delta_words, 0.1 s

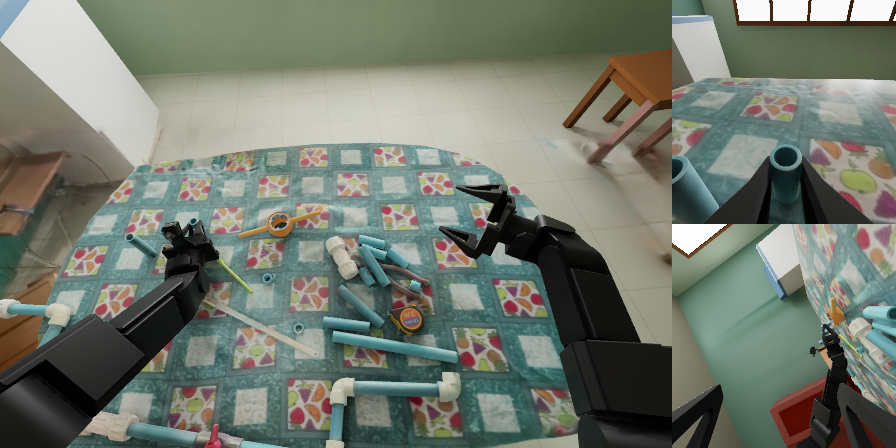R 213 490 314, -88 7 47, -19 85 -49, 88. L -357 617 361, -20 18 96, 98 0 21, 21. Base. Camera 654, -2 86 50, 100 3 0

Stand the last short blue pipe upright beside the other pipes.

R tipaway 0 open 1 L left 3 away 1 tipaway 0 close 21
